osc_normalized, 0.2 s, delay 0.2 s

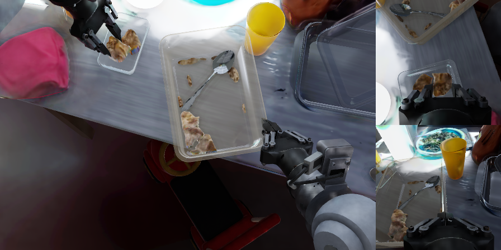R 570 -88 81, 60 40 -70, 42 -90 -16, 2. L 642 242 65, -7 -27 -96, -97 24 0, 36. Camera 359 -2 811, 22 7 -97, 28 -96 0

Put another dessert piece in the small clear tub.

[0.000, 0.000, 0.000, 0.000, 0.000, 0.000, 1.00, -0.006, 0.000, -0.039, 0.000, 0.000, 0.000, 0.26]
